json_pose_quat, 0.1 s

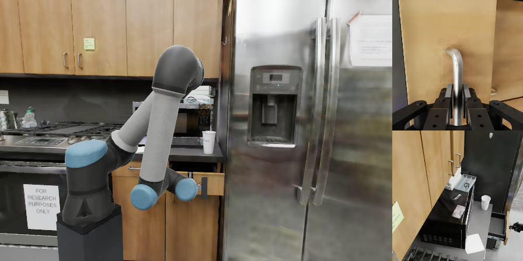R 421 -154 -96, 85 40 -35, -31 -15 -94, 10. Camera -367 -577 300, 88 45 -13, 46 -89 3
{"arm": {"position": [0.421, -0.154, -0.096], "rotation": [0.482, -0.693, 0.440, -0.307], "gripper": 0.010}}

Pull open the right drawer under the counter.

{"arm": {"position": [0.383, -0.171, -0.095], "rotation": [0.481, -0.693, 0.440, -0.308], "gripper": 0.028}}
